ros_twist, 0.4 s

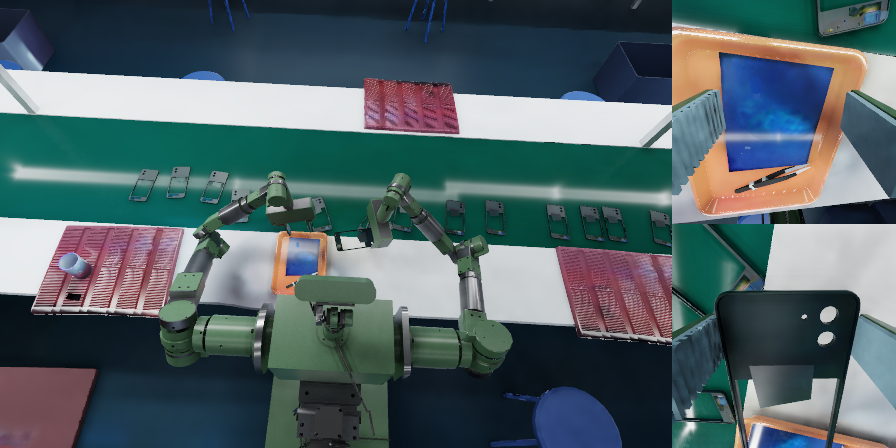R 441 -126 72, 8 10 -99, -97 -23 -11, 74. L 437 140 95, -6 -18 -98, 13 -98 18, 70. Camera -193 2 1247, 50 1 -87, 5 -100 2

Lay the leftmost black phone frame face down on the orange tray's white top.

right_twist: {linear: {x: 0.080, y: 0.030, z: 0.138}, angular: {x: 0.50, y: -0.41, z: 0.23}}
right_gripper: {position: 0.057}
left_twist: {linear: {x: 0.060, y: -0.036, z: 0.136}, angular: {x: -0.66, y: 0.19, z: -0.06}}
left_gripper: {position: 0.086}
